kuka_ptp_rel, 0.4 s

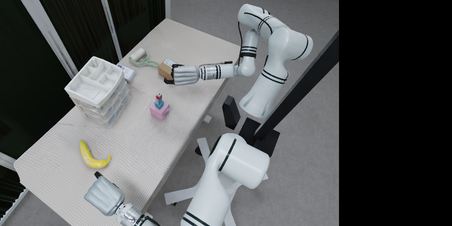R joints 41 -81 -4 -122 -74 77 -115, 372 -116 199, 64 -16 -75, 41 90 16, 73, tips -21 82 131, -34 141 144, -33 83 87, -45 85 69, -60 80 59. L joints 1 -67 -5 -92 94 86 5, 303 403 181, 50 -31 -81, 85 1 53, 38, tips -11 93 121, 6 125 147, 14 81 85, 30 86 76, 47 83 69. Camera 31 413 915, 29 -42 -86, -83 -56 0

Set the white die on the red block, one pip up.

R: PTP_REL {A1 -1.42, A2 1.64, A3 0.26, A4 -1.41, A5 0.56, A6 0.48, A7 2.90}
R: GRIP(79.0)
L: GRIP(42.7)
